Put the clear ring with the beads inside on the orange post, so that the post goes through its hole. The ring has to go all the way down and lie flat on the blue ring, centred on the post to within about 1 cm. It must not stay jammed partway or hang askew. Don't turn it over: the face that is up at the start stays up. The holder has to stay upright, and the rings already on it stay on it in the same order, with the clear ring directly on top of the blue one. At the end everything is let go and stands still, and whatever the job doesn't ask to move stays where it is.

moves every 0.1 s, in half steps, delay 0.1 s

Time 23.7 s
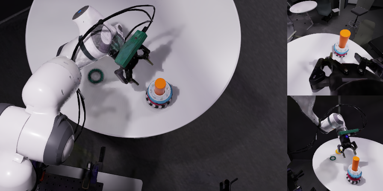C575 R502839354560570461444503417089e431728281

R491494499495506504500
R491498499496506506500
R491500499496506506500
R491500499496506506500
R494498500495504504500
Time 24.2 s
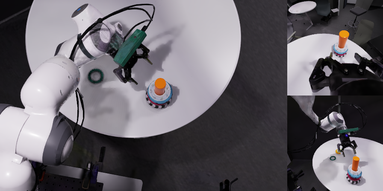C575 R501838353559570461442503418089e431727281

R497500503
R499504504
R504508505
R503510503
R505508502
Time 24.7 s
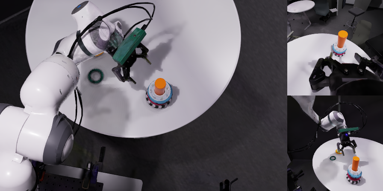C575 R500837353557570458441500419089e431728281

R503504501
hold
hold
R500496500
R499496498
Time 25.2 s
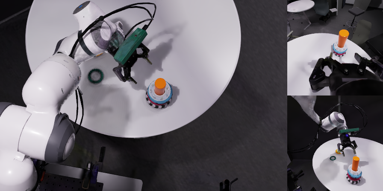C575 R500838354557570458441500419089e432729282

R499496498
R499496498
R499496498
R499496498
R499496498
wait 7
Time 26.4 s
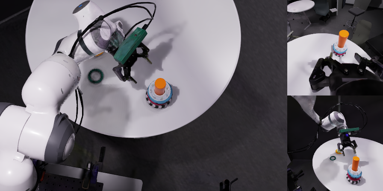C575 R500837354557570458441500419089e432729282

done
